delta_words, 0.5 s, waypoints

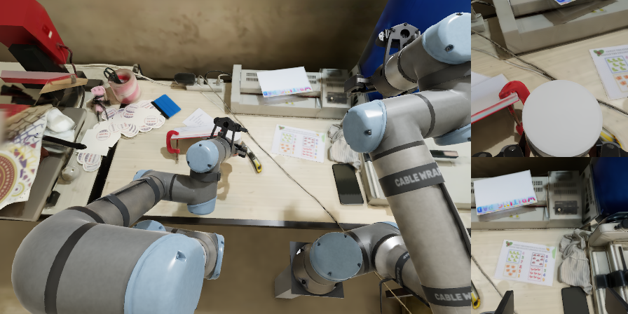R 346 528 508, 4 88 47, 100 0 -8, 88. L -8 803 530, 25 75 61, 93 0 -37, 56. Camera 948, 0 86 51, 100 0 0

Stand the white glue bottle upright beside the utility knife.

L down 85 near 19 tipaway 0 close 40
